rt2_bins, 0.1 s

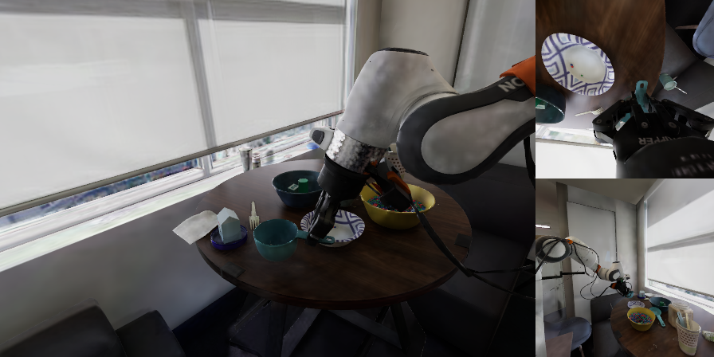R 574 265 86, 33 19 -93, -51 86 0, 20. Camera 296 627 406, 68 -62 -39, -70 -71 -7

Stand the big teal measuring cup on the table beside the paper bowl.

0 128 128 125 128 128 128 254
